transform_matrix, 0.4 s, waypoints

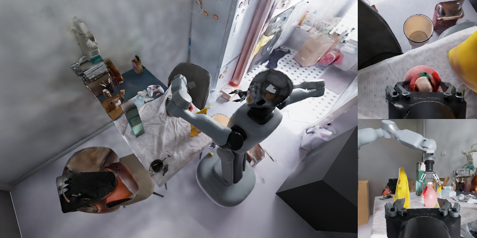R 276 -228 199, 41 91 0, 91 -41 0, 79. L 472 66 144, -12 -23 -97, -91 42 1, 81. Camera -98 659 1201, 41 -35 -84, -65 -76 0
right matrix: 0.000 0.912 0.411 0.276 0.001 -0.411 0.912 -0.228 1.000 0.000 -0.001 0.199; gripper: 0.079
left matrix: -0.404 -0.907 -0.118 0.472 -0.878 0.421 -0.229 0.066 0.257 0.011 -0.966 0.144; gripper: 0.081

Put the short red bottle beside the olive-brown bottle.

right matrix: 0.000 0.911 0.412 0.276 0.001 -0.412 0.911 -0.227 1.000 0.000 -0.001 0.200; gripper: 0.080
left matrix: 0.052 -0.998 0.018 0.570 -0.965 -0.055 -0.258 0.056 0.259 -0.003 -0.966 0.122; gripper: 0.040
